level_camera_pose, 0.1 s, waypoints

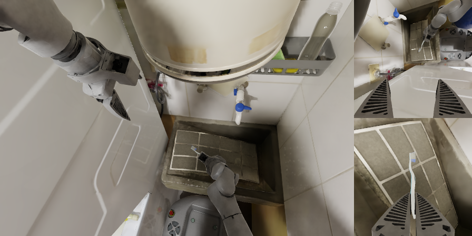R 49 987 358, -9 87 49, 64 -33 70, 10. L -187 394 347, 10 94 31, -27 33 -91, 119. Camera 978, -11 83 55, 99 14 0
R512747340491587549564467570010 L453598337510594531473533409119

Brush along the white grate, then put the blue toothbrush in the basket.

R530750334503589546576468556004
